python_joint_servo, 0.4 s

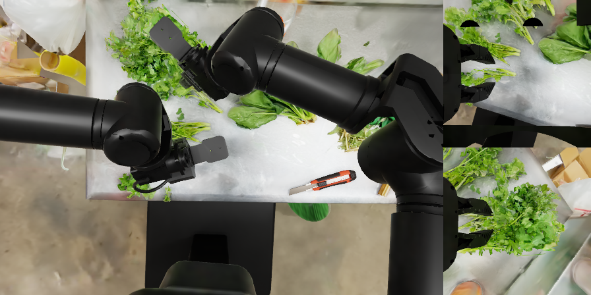R joints -73 -14 92 -77 -101 54 -28, 461 69 54, 20 24 -95, 77 -64 0, 39. L joints -86 33 -112 -121 120 62 47, 226 72 59, 1 0 -100, -96 -29 0, 52. Camera 288 -6 749, -4 -2 -100, 6 -100 2
right.servo_j([-1.280, -0.242, 1.610, -1.347, -1.757, 0.947, -0.486])
right.gripper.move(0.039)
left.servo_j([-1.499, 0.582, -1.946, -2.112, 2.091, 1.087, 0.814])
left.gripper.move(0.052)

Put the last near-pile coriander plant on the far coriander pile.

right.servo_j([-1.306, -0.284, 1.578, -1.424, -1.834, 0.981, -0.559])
right.gripper.move(0.041)
left.servo_j([-1.410, 0.563, -1.974, -2.049, 1.965, 1.061, 0.758])
left.gripper.move(0.050)
